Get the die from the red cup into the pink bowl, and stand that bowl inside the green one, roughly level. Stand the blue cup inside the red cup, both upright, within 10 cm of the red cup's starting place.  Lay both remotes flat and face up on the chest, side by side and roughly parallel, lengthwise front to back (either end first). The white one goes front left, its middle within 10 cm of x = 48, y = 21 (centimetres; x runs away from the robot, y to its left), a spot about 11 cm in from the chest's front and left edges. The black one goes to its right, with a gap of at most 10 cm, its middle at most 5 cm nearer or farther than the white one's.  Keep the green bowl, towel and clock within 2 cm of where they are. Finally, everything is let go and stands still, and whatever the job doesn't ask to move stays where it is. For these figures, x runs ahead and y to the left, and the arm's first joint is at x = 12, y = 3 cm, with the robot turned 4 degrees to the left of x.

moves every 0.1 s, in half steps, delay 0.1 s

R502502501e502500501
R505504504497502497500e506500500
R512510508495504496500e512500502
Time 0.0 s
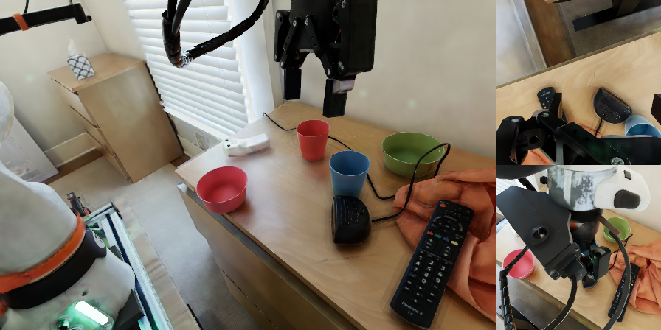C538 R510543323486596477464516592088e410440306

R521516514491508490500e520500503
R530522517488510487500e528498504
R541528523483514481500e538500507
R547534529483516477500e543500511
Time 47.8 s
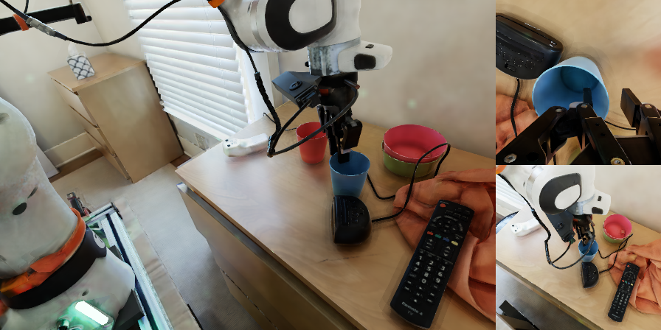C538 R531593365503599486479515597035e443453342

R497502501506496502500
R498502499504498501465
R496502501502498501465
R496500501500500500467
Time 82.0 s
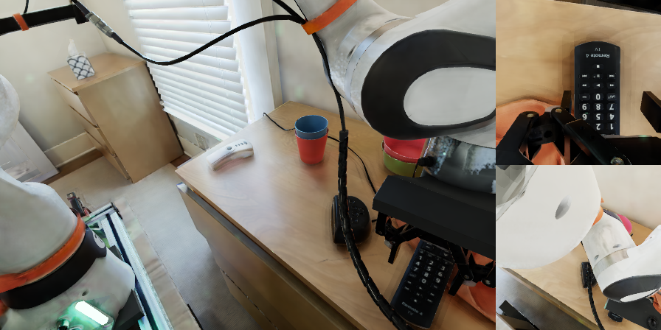C538 R542604301487598487426500568072e464458320

R512530496
R515518501
R515514501
R515514501
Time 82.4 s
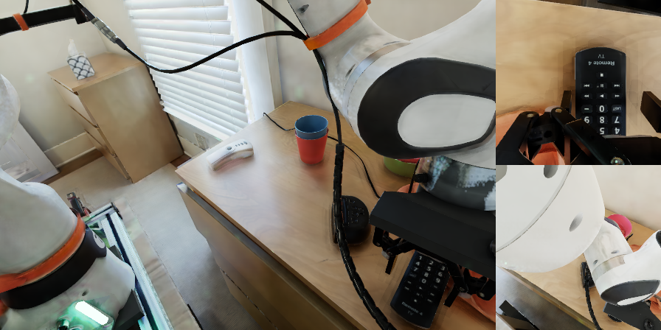C538 R542606301488598487426500568072e466460320

R513514498501500498460
R511512498500500500460
R507508498500500500460
R504504499500500500460
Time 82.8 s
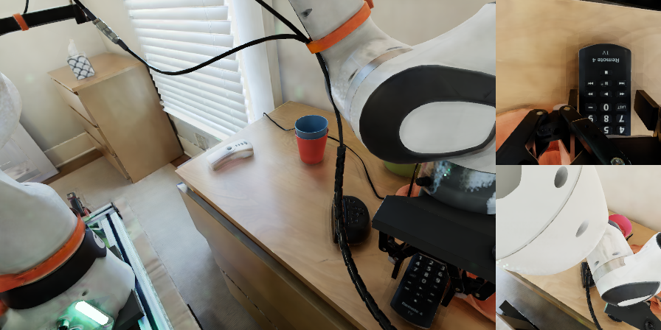C538 R543607300488598487426500568051e467461320

R502502501500500500460
R502500501500500500460
R502500501500500500460
hold
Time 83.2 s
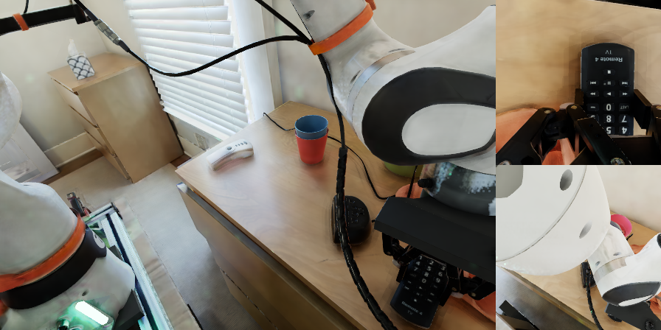C538 R544607301488598487426500568050e467461320

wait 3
R495476496
R491454490
R482430490
R472406488
R447394507499502504490
R426390525496504505490
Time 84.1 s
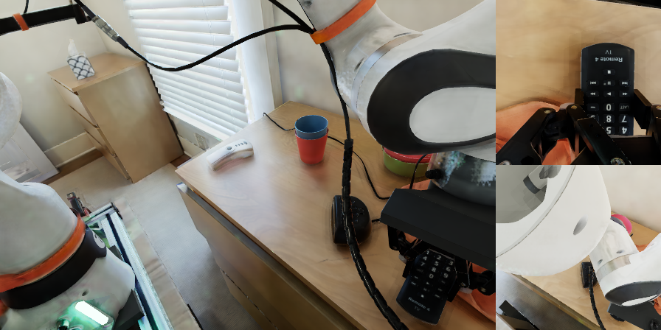C538 R545602300489599488427500568050e464459319

R428414524496504505490
R437440518494504504490
R450464504494504504490
R458476492494504504490
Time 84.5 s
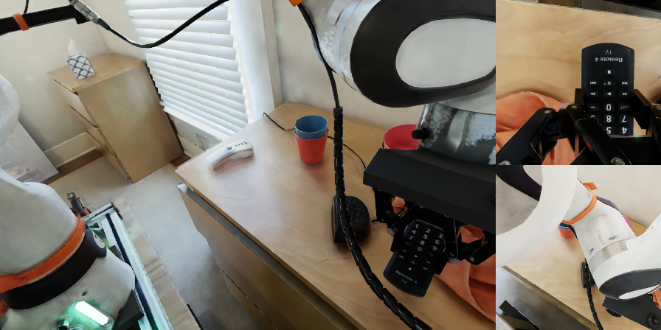C538 R540592305489599489427499568050e456453318

R466482488494504504490
R470480489494502504490
R475480493
R484482499
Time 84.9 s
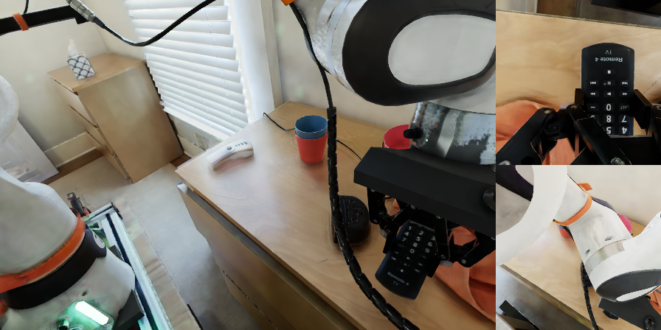C538 R537592303487598487428499569050e454451318

R491488501
R496494501
hold
R503504499
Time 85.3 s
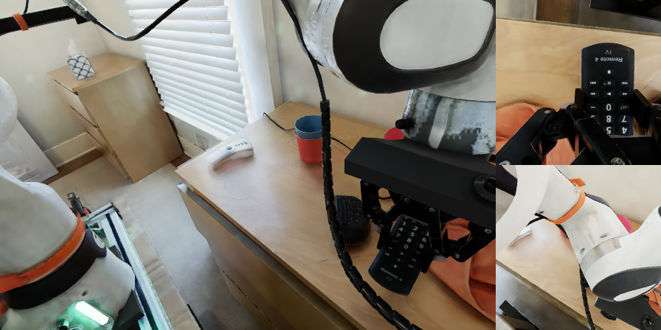C538 R535589303487598487428499569050e452450317

R504506499
R504504499
R504504499
R504504499
R504504499
R504504499
R504504499
R504504499
R504504499
R506502500
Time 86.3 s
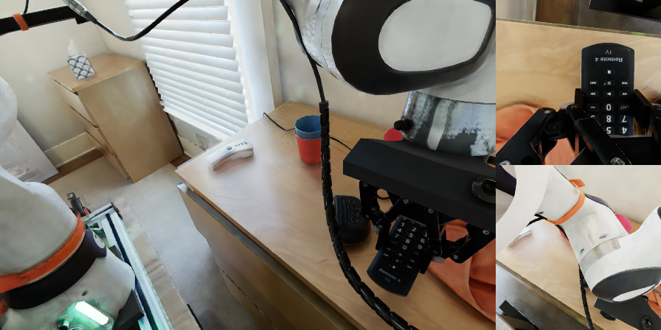C538 R535590303486598487428499569050e452450317

R506500500
R506500500
R504500499
hold
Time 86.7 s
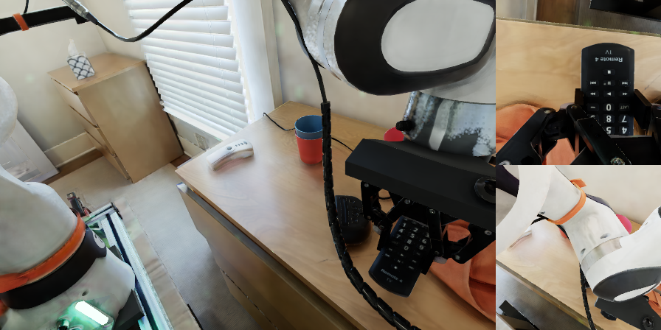C538 R536590303486598487428499569050e452450317

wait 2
R479492523500502500490
R461486544497504501490
R442478564497506501490
R443476554499506502490
R432470557499506502490
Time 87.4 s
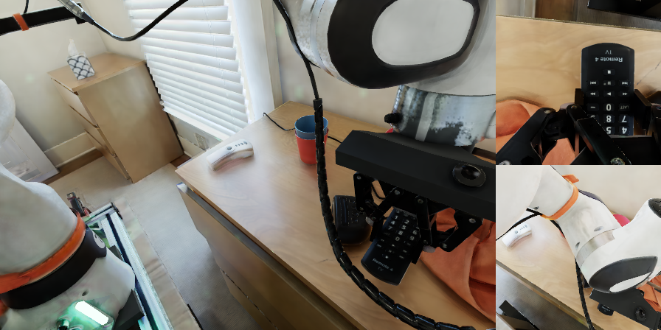C538 R533590310486598485429500570050e450449318

R426464555499508502490
R417462562499508504490
R430466548499506502490
R429466552499506502490
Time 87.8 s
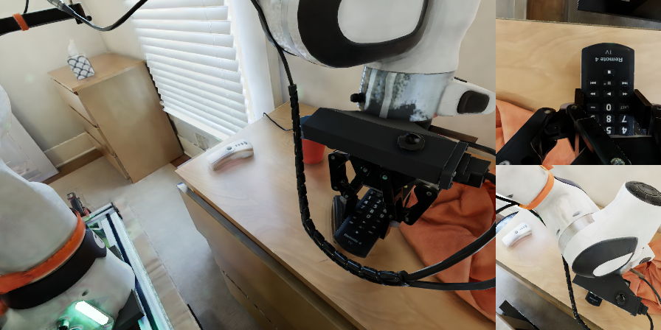C538 R527587317484598485430500572050e445447318

R425466552499508504490
R418464560499508504490
R431470546499506504490
R430468548497506501490
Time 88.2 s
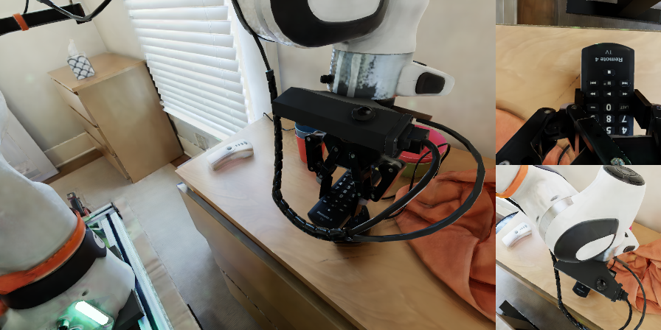C538 R518584327482597485432499574050e439445317

R426468548497508501490
R419466557497508503490
R434472543497506501490
R431470546497506501490
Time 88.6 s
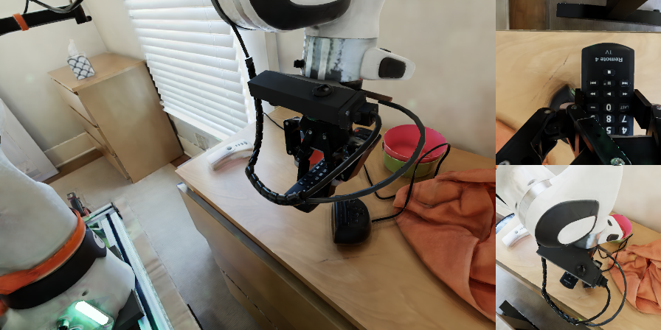C538 R511581334481597484434499575050e434443317

R429470547497508503490
R421466557499508504490
R434472543499506502490
R430472548501508503490
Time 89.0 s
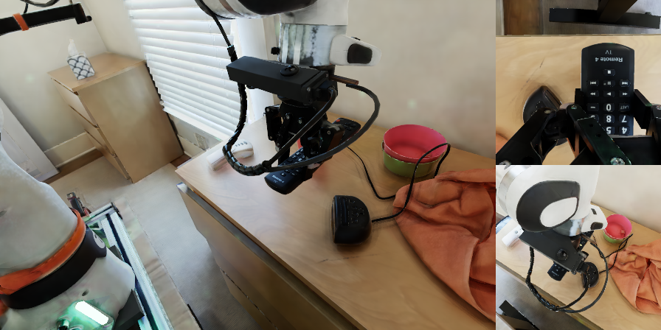C538 R504578342480596482436501577050e430442316

R425470552501510504490
R417468562501510504490
R432474550501508504490
R428474553502508505490
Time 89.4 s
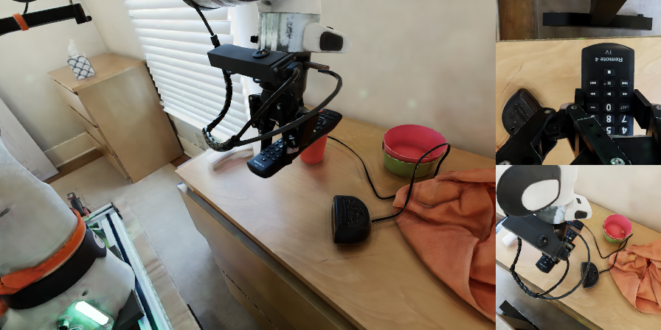C538 R496575351479596481437502578050e425441315

R426472555502510505490
R417470562502512507490
R430474548501510504490
R430478550501510504490
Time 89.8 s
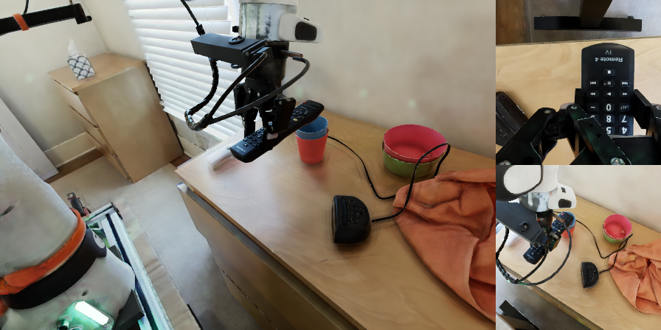C538 R489572359477595481440502580050e423441314

R426482555500510506490
R417484562500512506490
R432488548500510506490
R436506545500508506490
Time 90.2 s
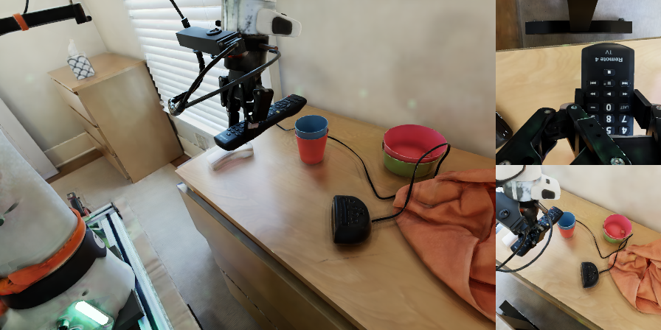C538 R482571366476595481442502581050e421441315

R438526544500510506490
R437542546500510506490
R449568537501508504490
R465588528503508503490
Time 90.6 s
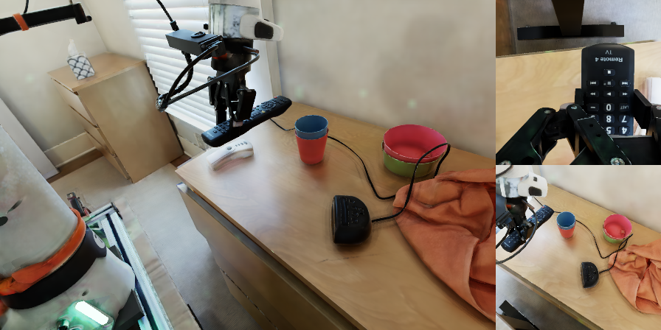C538 R473575373474594480443502582050e423441318

R477600517503508503490
R484606509501506503490
R489608507501506503490
R489592507
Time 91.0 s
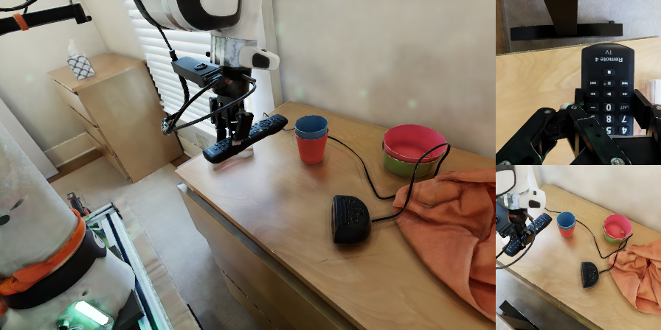C538 R472587375473594480444502583050e428443325

R489588507
R491588507
R491574507
R492564506
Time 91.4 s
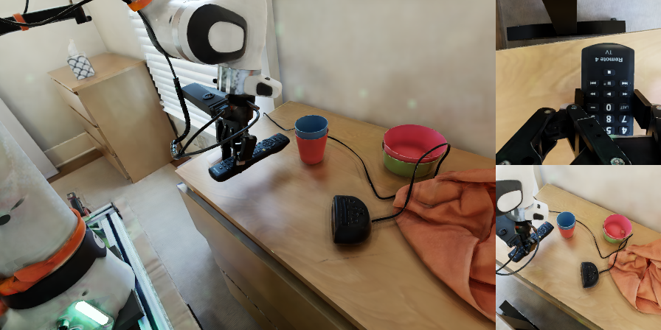C538 R471601375473594480446503584050e435447334

R494548506
R495534509506500502490
R497524509506500502490
R496516511506500502490
